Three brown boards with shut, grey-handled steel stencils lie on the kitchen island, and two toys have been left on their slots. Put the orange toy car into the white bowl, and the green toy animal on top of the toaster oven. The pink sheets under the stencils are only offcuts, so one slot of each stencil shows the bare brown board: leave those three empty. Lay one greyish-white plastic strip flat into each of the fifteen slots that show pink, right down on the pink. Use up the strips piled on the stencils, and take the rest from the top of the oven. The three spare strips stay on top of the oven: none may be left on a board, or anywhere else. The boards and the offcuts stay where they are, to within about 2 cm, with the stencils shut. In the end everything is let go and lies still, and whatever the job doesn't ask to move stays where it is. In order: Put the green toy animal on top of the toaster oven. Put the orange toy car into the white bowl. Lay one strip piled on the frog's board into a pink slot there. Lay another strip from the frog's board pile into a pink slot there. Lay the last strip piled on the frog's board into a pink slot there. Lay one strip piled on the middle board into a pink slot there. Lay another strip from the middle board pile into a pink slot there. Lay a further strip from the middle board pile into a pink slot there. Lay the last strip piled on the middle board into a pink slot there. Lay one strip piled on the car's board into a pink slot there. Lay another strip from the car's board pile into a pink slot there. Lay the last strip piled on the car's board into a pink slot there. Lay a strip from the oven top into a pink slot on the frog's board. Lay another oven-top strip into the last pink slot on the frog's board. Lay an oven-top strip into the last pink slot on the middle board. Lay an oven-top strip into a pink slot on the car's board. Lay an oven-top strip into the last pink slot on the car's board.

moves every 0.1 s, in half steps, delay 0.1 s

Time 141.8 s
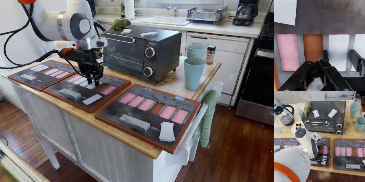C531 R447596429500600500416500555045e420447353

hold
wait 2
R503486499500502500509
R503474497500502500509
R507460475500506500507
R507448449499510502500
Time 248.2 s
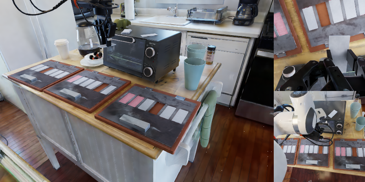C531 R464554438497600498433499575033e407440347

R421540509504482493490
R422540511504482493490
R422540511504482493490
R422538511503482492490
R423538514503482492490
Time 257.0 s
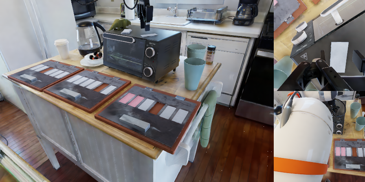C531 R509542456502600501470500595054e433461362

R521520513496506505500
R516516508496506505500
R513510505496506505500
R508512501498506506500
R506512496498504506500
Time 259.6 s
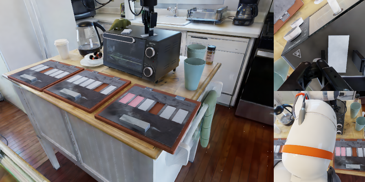C531 R514548459500600499472501596050e438471367

hold
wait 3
R499502497
hold
hold
R496500501
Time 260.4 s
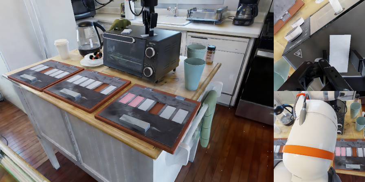C531 R514549459500600499473501596047e438471367

R496500501
R496498501
R496498499
R496496499
R497496497
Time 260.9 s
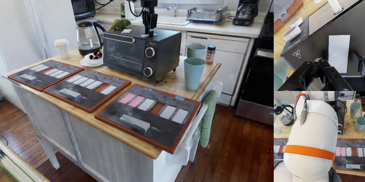C531 R514549459500600500472500596047e438471367

R497498497
R497498497
R499498497
hold
hold
hold
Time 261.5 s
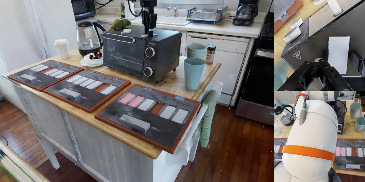C531 R513549459500600500472500596047e438470366

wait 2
R501498498498500499482
R501498498498500499482
R501498498498500499484
R501498498498500499494
hold
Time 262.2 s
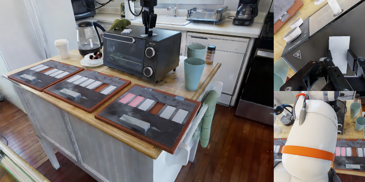C531 R513549459500600500472500596033e438470366

hold
R497484497498500499467
R496466494498500499467
R478454471498496499467
R459448452499492502490
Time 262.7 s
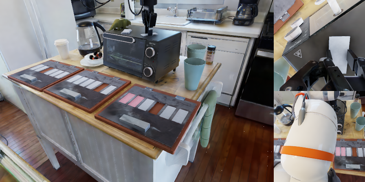C531 R513548459500600500472500596033e437469366

R459460452499492502490
R449474438499486502490
R441486431500480500490
R433498424502474501490
R427500418502472501490
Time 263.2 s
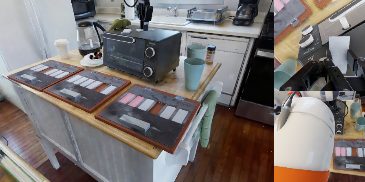C531 R507541450500600499467501594033e431458359

R426502413503470499490
R426504413501470498490
R430514413501470496490
R436522415501470496490
R447536421503470497490
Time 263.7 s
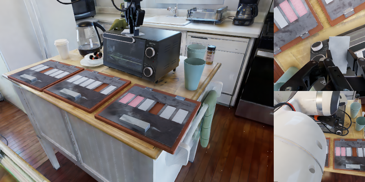C531 R496543435498600498452500588033e421446348

R456544424504470495490
R468554432504468495490
R478560442504468495490
R484564448505468498490
R488566456505468498490
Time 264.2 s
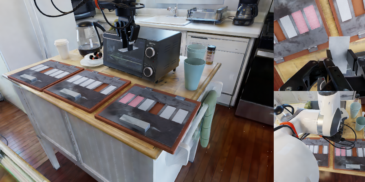C531 R490554419498600497439501579033e413441343

R491566457505468498490
R495566460506468496490
R499566460506466496490
R501566460504466495490
R505568461504466495490
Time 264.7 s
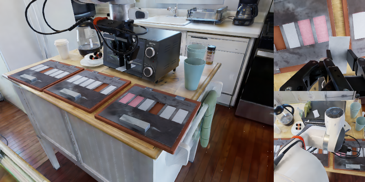C531 R487568408497600499427499569033e413441341

R507572467504466495490
R508578475504472495490
R509576486504480495490
R511562499504486495490
R513554511506488496490
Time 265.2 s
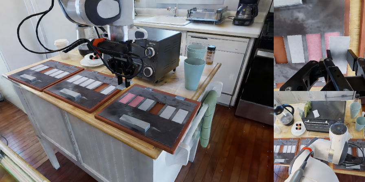C531 R486582397498600498419500559033e417442339

R514546520506490496490
R515540524504492495490
R516536527503494497490
R515530530503494497490
R514522532504496495490
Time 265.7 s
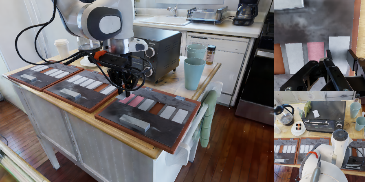C531 R486590394498600499418499557033e423445339

R516520535504496495490
R515518537504496495490
R515520537502496494490
R515520537502496494490
R515514537502496494490
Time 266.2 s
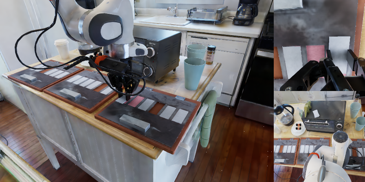C531 R485594394498600499418499557033e425446339

R517510537504496495490
R517504536504496495490
R520502534504496495490
R518502534503496497490
R517502536503496497490
